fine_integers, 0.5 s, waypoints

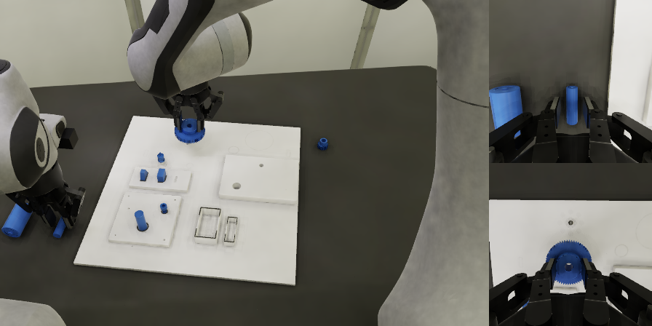R 531 11 87, 9 6 -99, -23 -97 -8, 31. L 378 265 26, 0 0 -100, -26 -97 0, 29. Camera -151 5 702, 67 -10 -74, -15 -99 0
53100,1110,8730,-30510,3685,-1291,3080,37758,26520,2620,-31129,4084,-41,2855

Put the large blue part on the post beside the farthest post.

54330,1631,6449,-30596,3903,-1470,0,37750,26524,2592,-31126,4104,-49,2859
